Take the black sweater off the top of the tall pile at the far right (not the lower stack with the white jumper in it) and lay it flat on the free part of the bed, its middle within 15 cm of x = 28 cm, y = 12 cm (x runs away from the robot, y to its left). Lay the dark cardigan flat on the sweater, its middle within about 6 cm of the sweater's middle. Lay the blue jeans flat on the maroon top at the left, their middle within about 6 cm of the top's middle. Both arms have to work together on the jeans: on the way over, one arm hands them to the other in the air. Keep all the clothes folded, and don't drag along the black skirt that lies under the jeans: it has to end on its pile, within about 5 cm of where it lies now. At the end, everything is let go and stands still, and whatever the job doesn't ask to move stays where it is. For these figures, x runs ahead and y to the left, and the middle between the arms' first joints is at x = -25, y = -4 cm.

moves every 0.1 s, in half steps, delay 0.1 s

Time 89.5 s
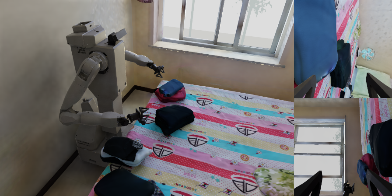C534 R506766604588499548501600500063e350768591 L546787793566532432522405477069e411729813

done
